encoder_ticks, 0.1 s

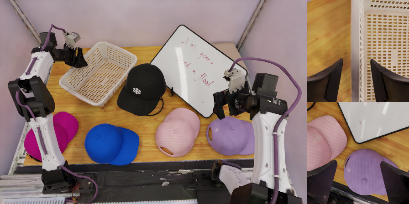R joints -19 61 58 -54 -27 -34, 252 -334 194, 61 26 -75, 39 -92 -1, 85. L joints 10 140 123 -36 34 27, 594 324 91, 60 -47 -65, -53 -84 11, 50. Camera -84 -48 847, 49 0 -87, -3 -100 -1
1833,2745,2713,1434,1742,1665,85,2159,3636,3451,1643,2435,2361,50

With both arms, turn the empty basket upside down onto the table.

1869,2770,2752,1453,1752,1712,85,2159,3639,3453,1641,2433,2361,50
